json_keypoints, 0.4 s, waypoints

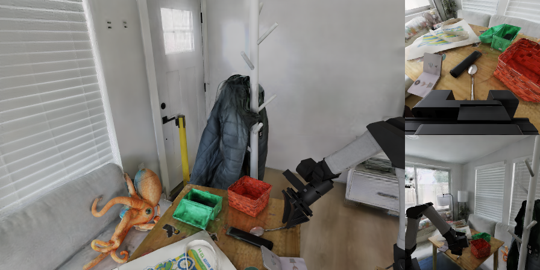R 323 -117 22, 62 52 -59, 63 -78 -3, 25. Camera 215 578 623, 49 -79 -36, -86 -50 -6
{"arm": {"points": [249.3, -179.5, 93.1, 309.3, -99.8, 22.7, 337.5, -135.0, 21.5]}}

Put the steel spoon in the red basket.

{"arm": {"points": [255.7, -178.9, 77.9, 316.6, -98.3, 9.1, 345.2, -133.6, 8.1]}}
